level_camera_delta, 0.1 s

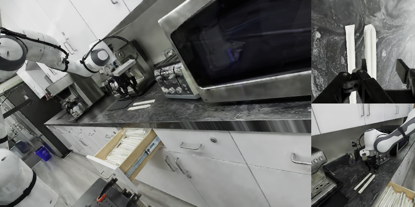R -294 239 1009, 2 100 -1, -70 1 -71, 50. Camera 333, -20 32 93, 85 53 0

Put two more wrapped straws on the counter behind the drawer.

R487467470501499503537
